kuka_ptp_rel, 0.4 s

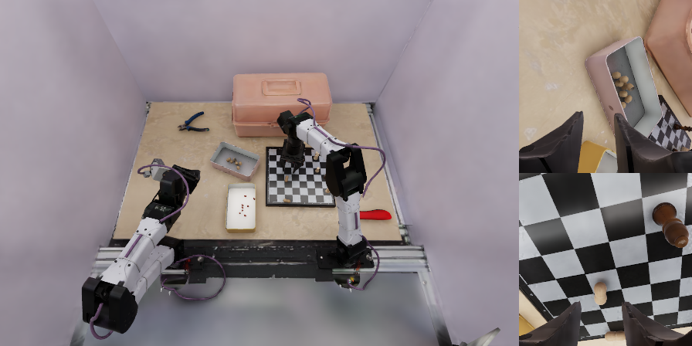R joints 25 123 103 -69 2 39, 346 -120 65, 1 -2 -100, -24 -97 2, 35. L joints -14 42 23 -10 -16 -63, 280 247 138, 87 5 -48, 42 -56 71, 28. Camera -161 12 962, 48 -1 -88, -1 -100 1

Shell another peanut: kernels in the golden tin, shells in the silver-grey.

R: PTP_REL {A1 0.00, A2 0.20, A3 0.45, A4 -0.28, A5 0.09, A6 0.18}
R: GRIP(35.6)
L: GRIP(28.3)
